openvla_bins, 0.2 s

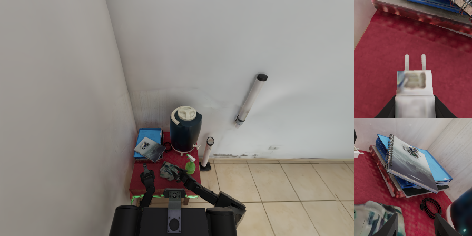R -24 388 1103, -72 -41 56, 52 -85 4, 36. L -243 440 1160, -28 3 96, 93 -23 28, 32. Camera 1228, 3 -69 -72

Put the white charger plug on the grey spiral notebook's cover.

128 128 128 128 128 128 92 131 101 114 126 128 127 66
